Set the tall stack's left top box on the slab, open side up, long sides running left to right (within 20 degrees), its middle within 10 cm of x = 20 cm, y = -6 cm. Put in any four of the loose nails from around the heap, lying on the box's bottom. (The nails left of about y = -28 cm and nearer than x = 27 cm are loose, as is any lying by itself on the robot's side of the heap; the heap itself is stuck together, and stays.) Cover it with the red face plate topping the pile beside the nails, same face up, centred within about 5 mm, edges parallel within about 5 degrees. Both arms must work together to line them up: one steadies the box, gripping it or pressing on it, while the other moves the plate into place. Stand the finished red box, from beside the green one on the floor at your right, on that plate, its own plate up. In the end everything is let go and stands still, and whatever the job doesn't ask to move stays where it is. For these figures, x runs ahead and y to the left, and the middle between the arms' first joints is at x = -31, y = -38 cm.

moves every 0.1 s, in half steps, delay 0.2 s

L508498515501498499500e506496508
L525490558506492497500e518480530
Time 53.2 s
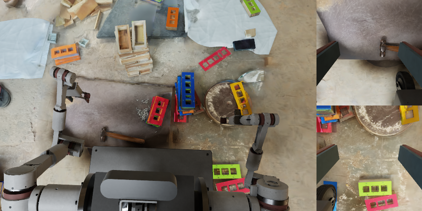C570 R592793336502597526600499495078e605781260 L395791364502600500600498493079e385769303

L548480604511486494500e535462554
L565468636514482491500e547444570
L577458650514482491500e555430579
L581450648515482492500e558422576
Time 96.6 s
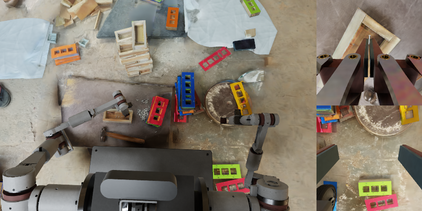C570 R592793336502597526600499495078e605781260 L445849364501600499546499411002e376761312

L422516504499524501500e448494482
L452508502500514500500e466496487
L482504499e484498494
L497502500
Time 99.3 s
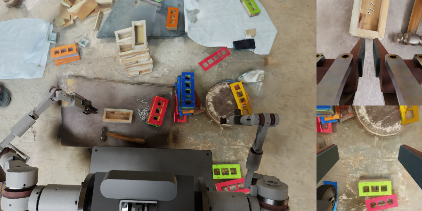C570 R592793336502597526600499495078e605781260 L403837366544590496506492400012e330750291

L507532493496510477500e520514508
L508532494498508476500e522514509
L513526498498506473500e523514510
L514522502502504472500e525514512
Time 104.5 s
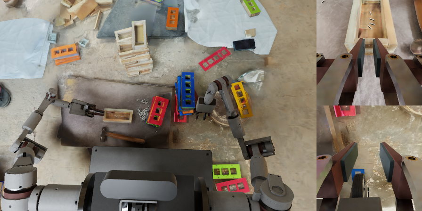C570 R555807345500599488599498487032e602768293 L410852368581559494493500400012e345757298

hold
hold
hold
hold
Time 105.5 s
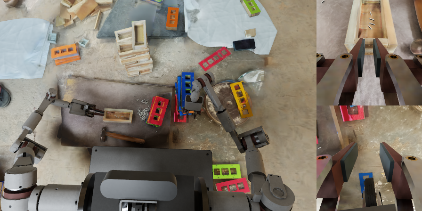C570 R540814350504599489598494482032e594764301 L410852368581559494493500400012e345757298

R342570526523508496500e408474532
R355564524525506496500e410472526
R375554526525506499500e417470522
R398542525524504500500e428472516
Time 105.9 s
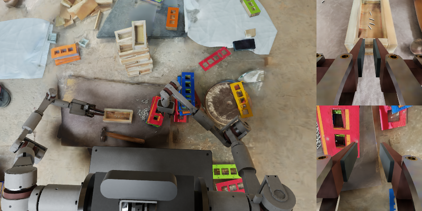C570 R507830357507600504596495474032e576760307 L410852368581559494493500400012e345757298

R427530523520504499500e444478511
R460516514511502500500e465486506
R485504505e487494502
hold
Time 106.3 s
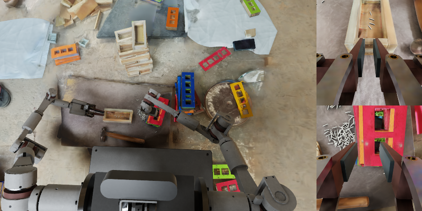C570 R487838361506598519595500470032e563755310 L410852368581559494493500400012e345757298

hold
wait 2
R507516501e501512490
R518550501500498500500e505532472
R521558495e504536466
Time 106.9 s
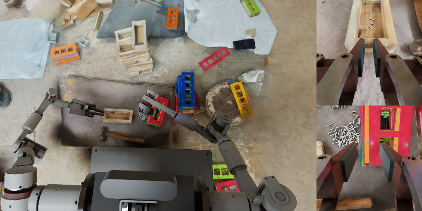C570 R486838362506598520595500470032e561755310 L410852368581559494493500400012e345757298

R512532492e504520481
R501506496
hold
hold
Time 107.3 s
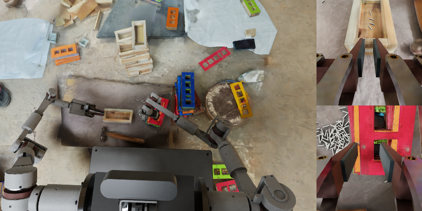C570 R489846362507598520595500470032e562759305 L410852368581559494493500400012e345757298

hold
R499502499
R497504500500498500500
R499504499
R499504499e485522469
R499504499e483522471
R495508490
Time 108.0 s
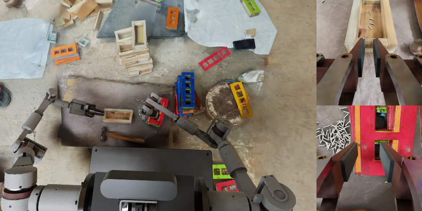C570 R490846363507598521596500471032e562760305 L410852368581559494493500400012e345757298

R499506499
R500504500
R500504500
R500504500
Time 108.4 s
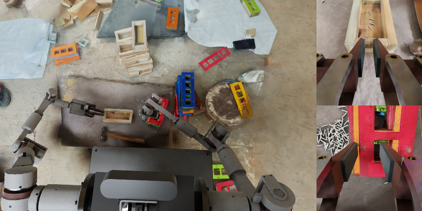C570 R489848362506598520596500471032e560762301 L410852368581559494493500400012e345757298

R500504500
R500504500
R500506500
R500500500
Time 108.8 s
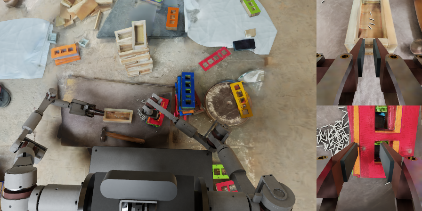C570 R489848362506598520596500471032e560762301 L410852368581559494493500400012e345757298

R500500500
hold
R500500500
hold
R500500500500500500480
R500500500500500500480
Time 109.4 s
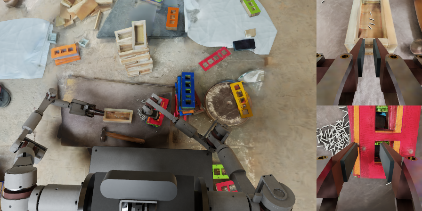C570 R489848362506598521596500471032e560762301 L410852368581559494493500400012e345757298

R500500500500500500488
R501500499500500500491
R501500499500500500491
R500500500500500500491
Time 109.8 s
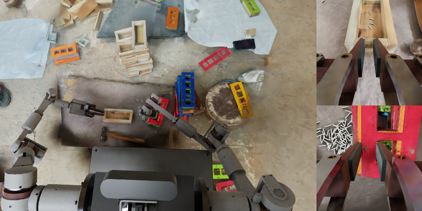C570 R488848362506598521596501471022e560762301 L410852368581559494493500400012e345757298

R500492500
R500484500
R500490500
hold
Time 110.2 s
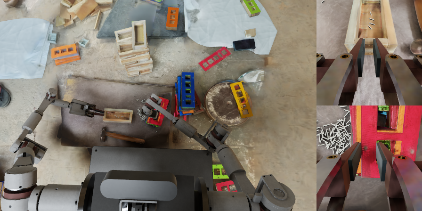C570 R489847362506598520596500471022e560762301 L410852368581559494493500400012e345757298

hold
hold
R504498493500484500490
R509500481500468500490
R515502478500464500490e545518490
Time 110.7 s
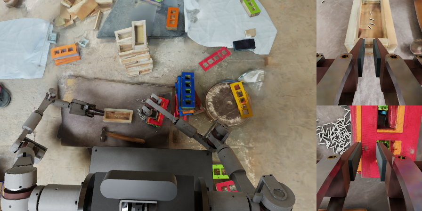C570 R488846361505598521597500474021e561763301 L410852368581559494493500400012e345757298

R515502478500464500490e543516488
R513502480500466500490
R516500482500466500490
R518500481500464500490e539518481
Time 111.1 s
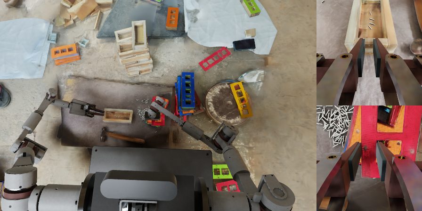C570 R491846357500598522600500500021e570765300 L410852368581559494493500400012e345757298

R519502482500464500490e534522475
R515502481500466500490
R516500485500466500490
R518500487500466500490e527518476
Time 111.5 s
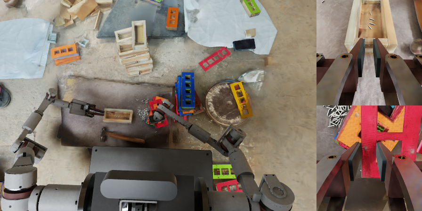C570 R494846353494598521596500528021e577769297 L410852368581559494493500400012e345757298

R521502489500464500490e523522467
R515504484499466501490
R517502488500466500490
R518500492500464500490e520510481
